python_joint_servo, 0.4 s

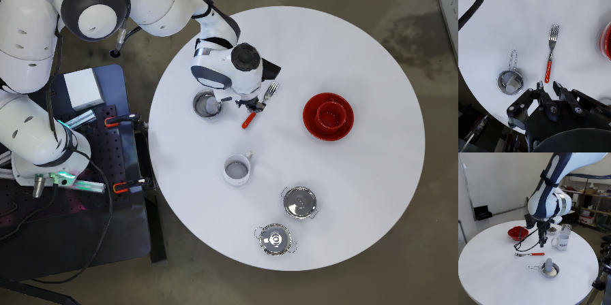R joints 42 42 -29 -123 47 155 108, 539 72 103, 3 0 -100, 74 -68 2, 32. Camera 399 -397 1415, 5 25 -97, 98 -19 0
arm.servo_j([0.733, 0.725, -0.515, -2.153, 0.819, 2.707, 1.889])
arm.gripper.move(0.032)

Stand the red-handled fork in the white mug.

arm.servo_j([0.681, 0.838, -0.492, -2.032, 0.817, 2.658, 1.943])
